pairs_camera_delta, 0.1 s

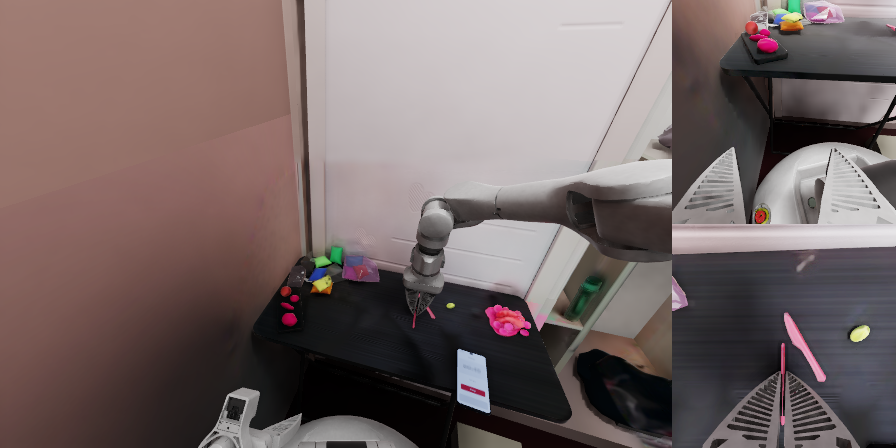R 238 255 807, 3 82 57, 95 16 -27, 2. L -145 421 603, 14 26 95, 98 10 -18, 119. Base. Camera 645, 0 -86 -50

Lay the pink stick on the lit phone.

R: position x=+1 y=+1 z=+0 rotation rx=+0.0 ry=+0.1 rz=+0.0 grip=-2 | L: position x=+0 y=+0 z=+0 rotation rx=+0.0 ry=+0.0 rz=+0.0 | base forward=+0 left=+0 turn_left=+0.0
